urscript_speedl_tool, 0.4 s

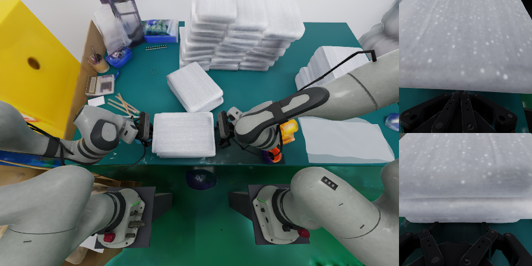R 78 692 253, -61 79 -3, -4 0 100, 88. L -214 683 247, 56 83 4, 6 0 -100, 0. Camera 706, 0 93 38, 100 0 0

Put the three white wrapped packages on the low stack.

speedl(in_tool([0.048, 0.001, -0.057, 0.02, 0.01, 0.01]), a=5) # right
rq_move(0) # right
speedl(in_tool([0.041, 0.000, -0.060, 0.00, 0.00, 0.00]), a=5) # left
rq_move(255) # left
